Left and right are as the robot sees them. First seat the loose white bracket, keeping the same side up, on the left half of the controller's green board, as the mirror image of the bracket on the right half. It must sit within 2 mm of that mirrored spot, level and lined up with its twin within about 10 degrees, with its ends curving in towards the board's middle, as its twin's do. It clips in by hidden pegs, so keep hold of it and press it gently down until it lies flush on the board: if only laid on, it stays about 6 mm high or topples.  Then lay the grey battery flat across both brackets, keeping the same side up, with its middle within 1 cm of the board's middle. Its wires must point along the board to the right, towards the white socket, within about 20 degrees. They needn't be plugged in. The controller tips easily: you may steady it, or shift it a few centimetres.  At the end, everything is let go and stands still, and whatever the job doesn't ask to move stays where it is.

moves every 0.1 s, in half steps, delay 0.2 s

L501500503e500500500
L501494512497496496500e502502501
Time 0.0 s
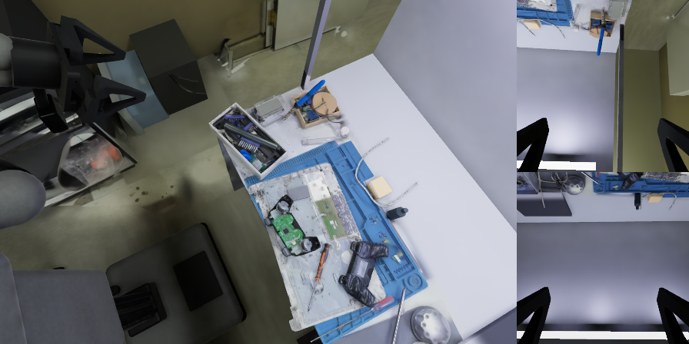C571 R512588206570562535456499590089e442600132 L453588322570562536451504587089e353601307

L500492522496494495500e504506502
L498490535493492492500e505510503
L495484549492486489500e508514502
L496484556488484487500e510516503
L496484565487482486500e511516505
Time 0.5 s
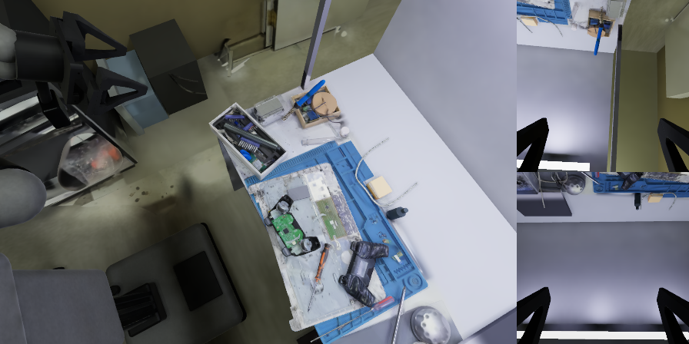C571 R512588206570562535456499590089e442600132 L453588326570562536449508586089e353602307

L494486573485480486500e513520505
L491490579483480485500e517524506
L491496583480478483500e520526506
L491504588477476484500e523528507
L493514588474478485500e527528509
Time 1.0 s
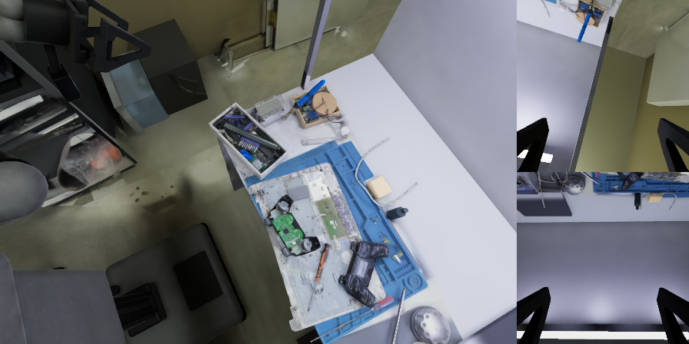C571 R512588206570562535456499590089e442600132 L452587342571560537439525575089e357607309

L498522587474478485500e533530510
L504532585471478485500e537532510
L512542578469482486500e542532510
L521552574468482488500e547530513
L534562560467486490500e553530511
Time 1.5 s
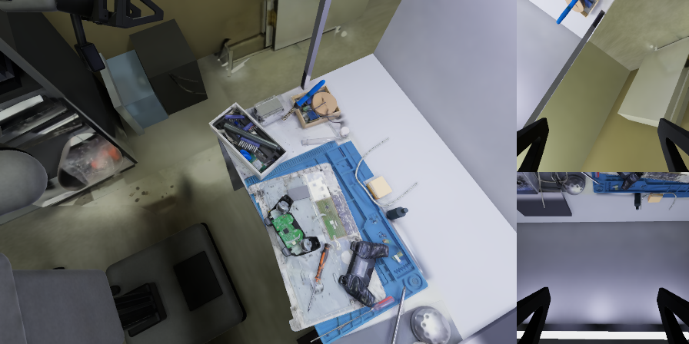C571 R512588206570562535456499590089e442600132 L453595363571561534432549554089e364614311

L548570547466490492500e557528511
L561576534466492496500e563524512
L577578517467496499500e568522512
L591578497468502502500e572518512
L602576480469506504500e577512512
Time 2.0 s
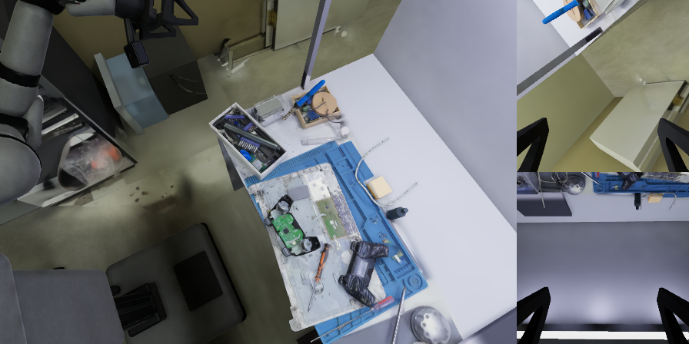C571 R512588206570562535456499590089e442600132 L463613373571567523430564532089e376621313

L614572461472510506500e580508510
L622564441476514508500e583502509
L625556422478518511500e585498505
L624548406484522514500e586492503
L622540394490524515500e584486502
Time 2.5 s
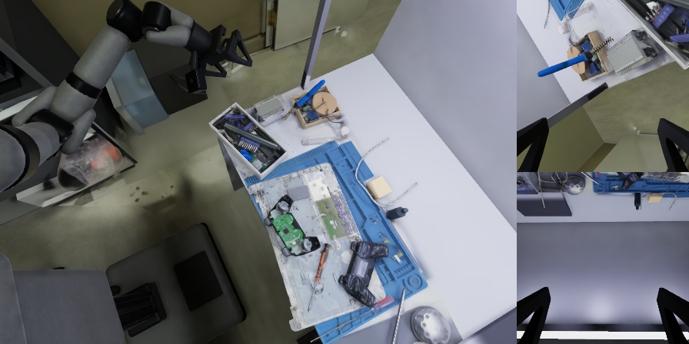C571 R512588206570562535456499590089e442600132 L489636365567574498428566520089e395624315

L614532383494526517500e583480500
L601526376499528520500e582476497
L590520375504530518500e580472493
L580516374509530518500e576468492
L564514378513530518500e571466489
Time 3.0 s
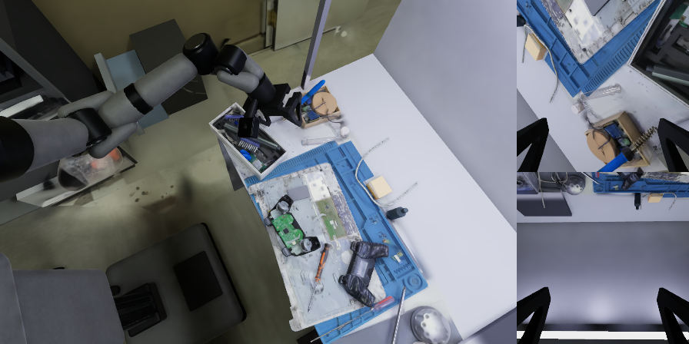C571 R512588206570562535456499590089e442600132 L520650331549584475423555534089e417621315

L552510385519530516500e567464487
L540510395521528515500e562462484
L529510407524528514500e557460484
L523508420527526514500e554460483
L517508432528522512500e548462482
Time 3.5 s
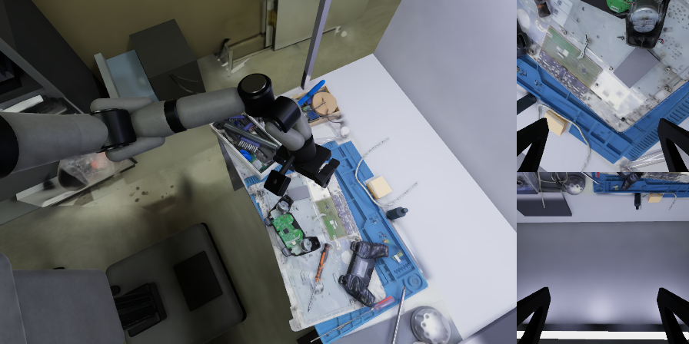C571 R512588206570562535456499590089e442600132 L532656300528593476429537561089e433613312

L511506443527522509500e542464483
L507506454527520509500e538466483
L505506469526516506500e532468485
L505504473522514505500e525474486
L503504481521512504500e522478489
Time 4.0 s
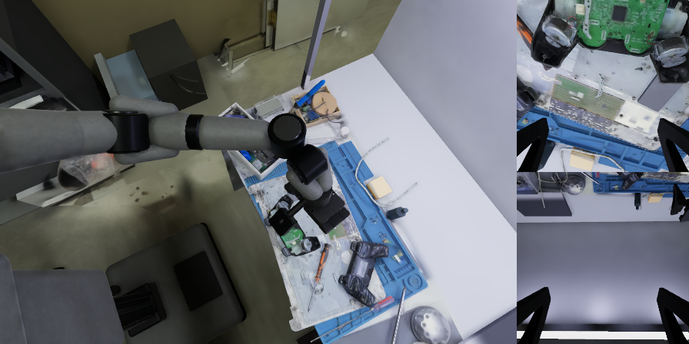C571 R512588206570562535456499590089e442600132 L534660285515598491440516579089e443606308

L501502489519508503500e516480490
L501500494514506503500e513484493
L504498502508502502500e509490496
L502498505e505494498
L502500505
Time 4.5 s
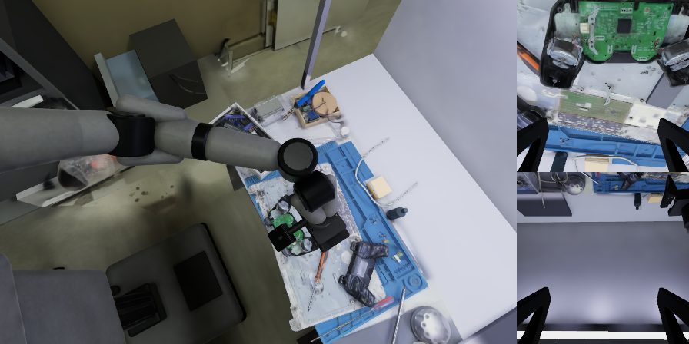C571 R512588206570562535456499590089e442600132 L534661278512599504448503586089e447601305

L500500504
L500500504
L500500504
L502498505
hold
hold
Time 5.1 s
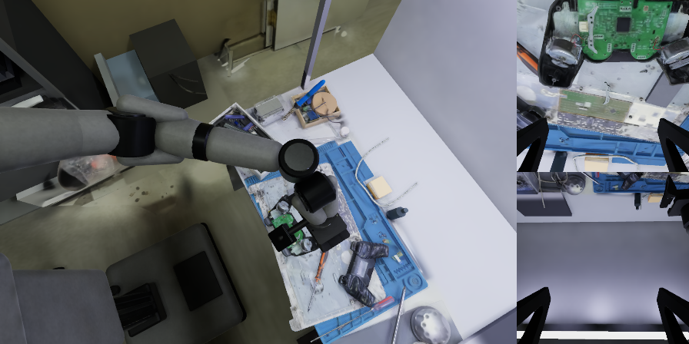C571 R512588206570562535456499590089e442600132 L535661279512599505449502586089e448601305

hold
hold
L507510504503500499460
L513520509504500497460
L521534511500500496460
L528542512499502493466
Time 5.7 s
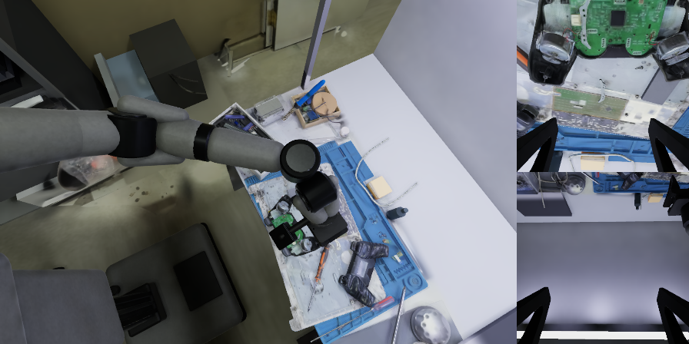C571 R512588206570562535456499590089e442600132 L535662280511599508448499585074e448600304

L519526507498500495482e513494488
L513524500496500495495
L517528502
L517528506499500497500
L512514499
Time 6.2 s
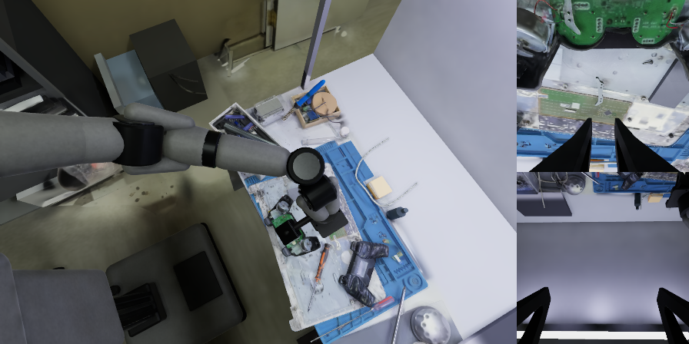C571 R512588206570562535456499590089e442600132 L540671284515598511448499586018e451600300

L509510491
L507514495
L504518497496500498500
L504514497
L504514493
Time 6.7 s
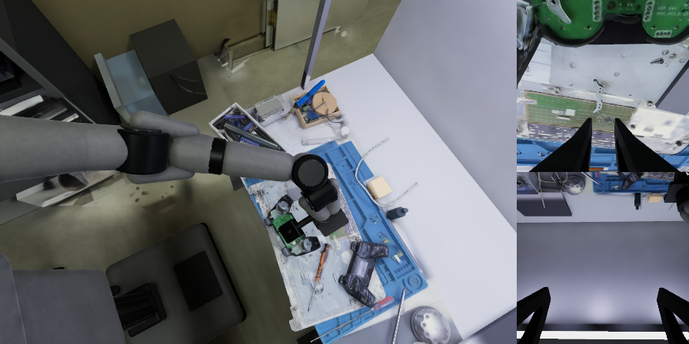C571 R512588206570562535456499590089e442600132 L542676286516598512448498586018e454600297

L502516492
L501518494495500497500
L501514494
L498508495
L500504496
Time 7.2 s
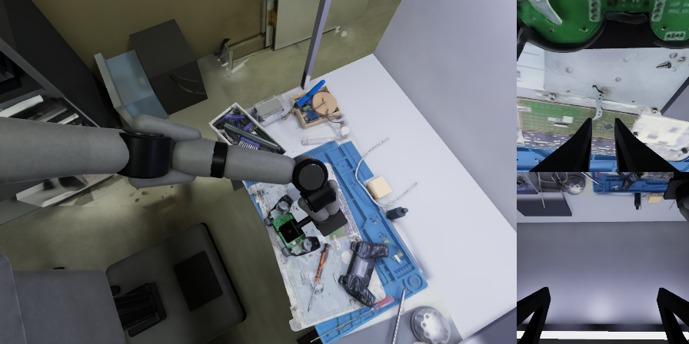C571 R512588206570562535456499590089e442600132 L542679286517598512449498586018e455600295

L500502496
L501502494
L500502496
L500502496
hold
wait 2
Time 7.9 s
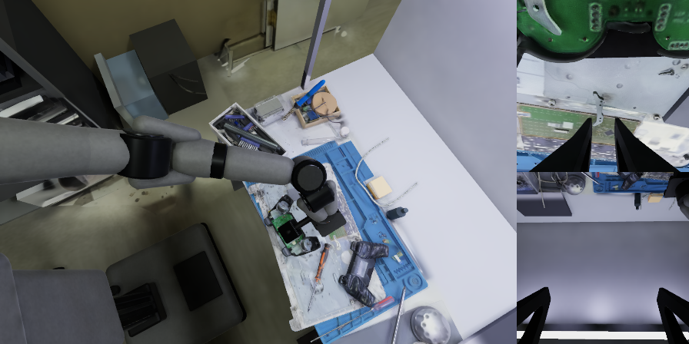C571 R512588206570562535456499590089e442600132 L542680286517598511449499586018e455600295

L498502495
L497506492
L497512496
L497516501
L498516499
L501512498
L502510501
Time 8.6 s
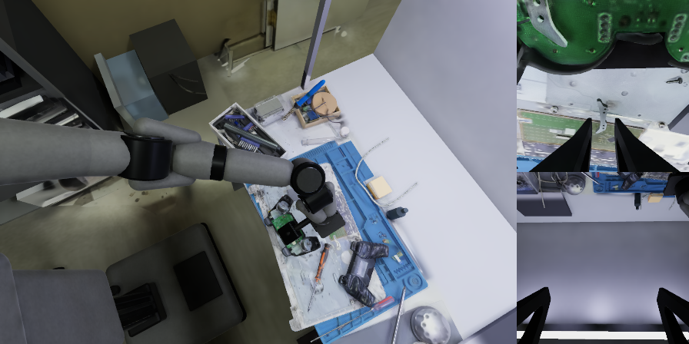C571 R512588206570562535456499590089e442600132 L542682285518598510448501586018e455601294

L502508501
L497508501
L496514507505500503500e506496492
L496512503
L497522510507500504500e510494485
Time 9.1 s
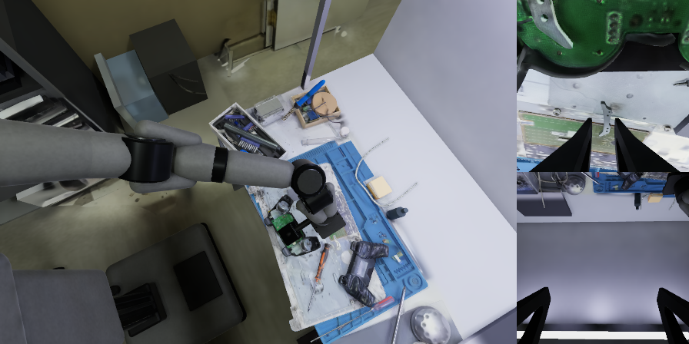C571 R512588206570562535456499590089e442600132 L543682284519598508448503586018e455601293

L496512503504502502482
L495522513507500504482e508496488
L495514504503500504495
L489514503
L488512505
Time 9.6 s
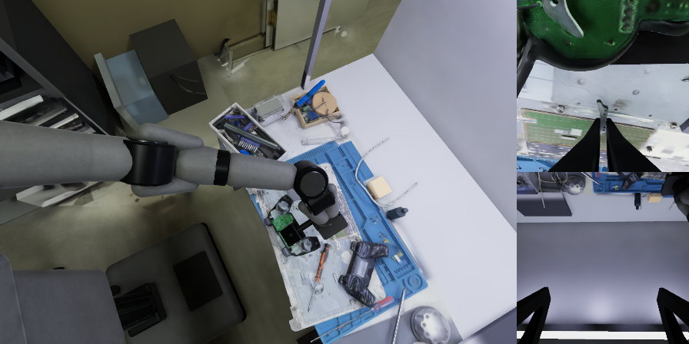C571 R512588206570562535456499590089e442600132 L544683284519598510449501586005e456601292

L488512505
L488512505
L489512503
L489512503
L500500500500500500496
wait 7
L500484500
L502466501
L495438506
L489416503
L467436508500498496496
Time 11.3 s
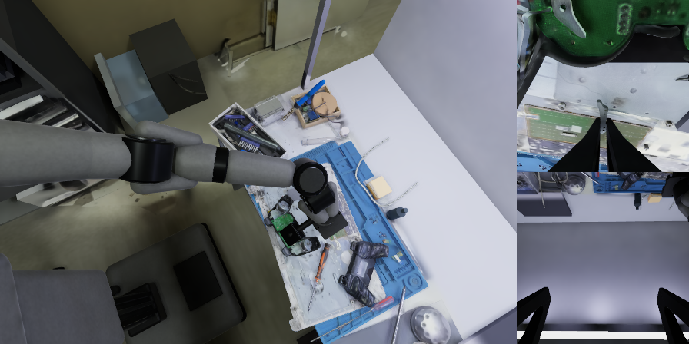C571 R512588206570562535456499590089e442600132 L543680283518598508448502585005e454601295

L443468511500496496496
L440500512
L438510511498496504496
L445498503
L448496496498498499496
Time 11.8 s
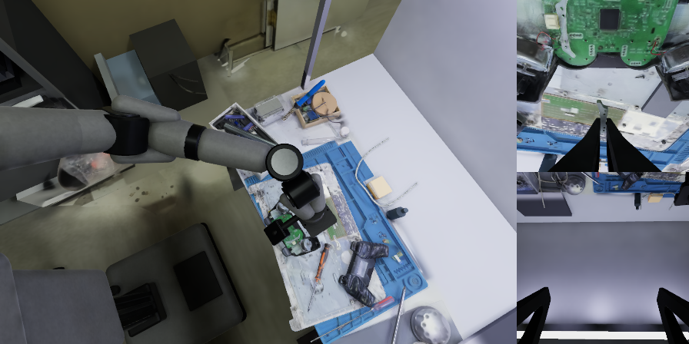C571 R512588206570562535456499590089e442600132 L533669283520598506447506585005e442605308

L464500500
L472506502
L476506499500500500496
L478508495
L481508497
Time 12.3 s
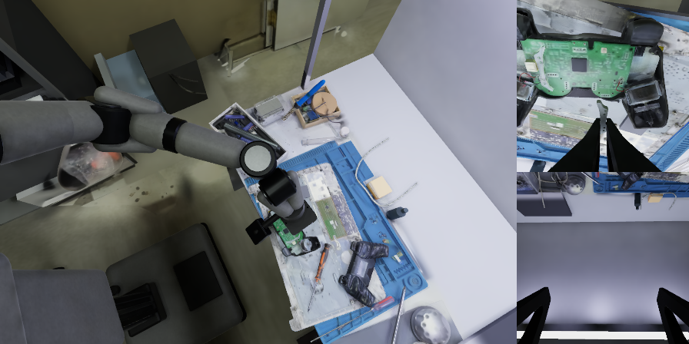C571 R512588206570562535456499590089e442600132 L523670284520598505445507583005e432607314

L485504495498500499496
L488502494
L489502495
L488502492
L492500494
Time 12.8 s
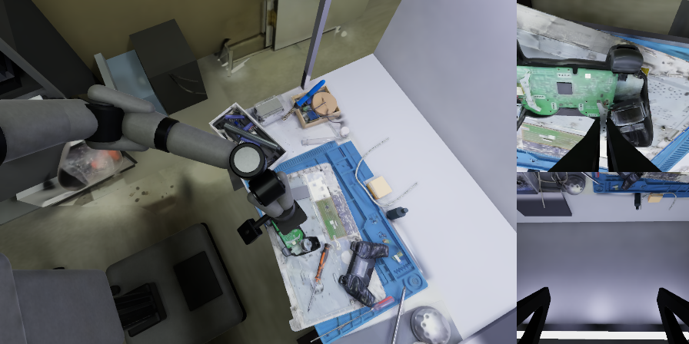C571 R512588206570562535456499590089e442600132 L519672284520598504444508583005e429608316

L496498494
L500496496
L503494495
L503494495
L503494495
